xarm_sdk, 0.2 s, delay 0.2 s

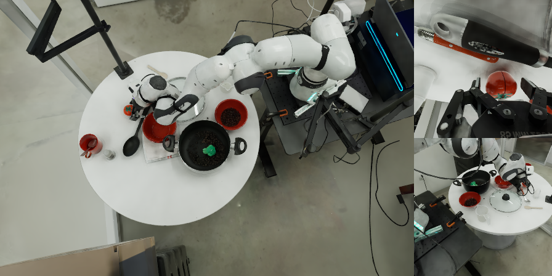R 828 -189 19, 53 -12 -84, 29 96 4, 80. Camera 626 450 1430, -8 -26 -96, -95 31 0
arm.set_servo_cartesian([827.7, -188.8, 19.3, 177.1, 32.6, 161.4])
arm.set_gripper_position(771)

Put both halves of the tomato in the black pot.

arm.set_servo_cartesian([837.9, -189.1, 26.5, 176.4, 33.7, 160.9])
arm.set_gripper_position(769)
